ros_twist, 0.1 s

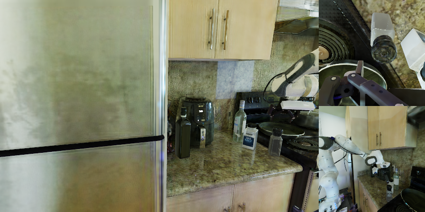R 460 -349 226, 27 -19 -95, 60 80 1, 88. Camera -167 661 530, 91 -36 -22, -37 -93 0

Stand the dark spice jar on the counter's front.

twist: {linear: {x: 0.000, y: 0.000, z: 0.000}, angular: {x: 0.00, y: 0.00, z: 0.00}}
gripper: {position: 0.088}
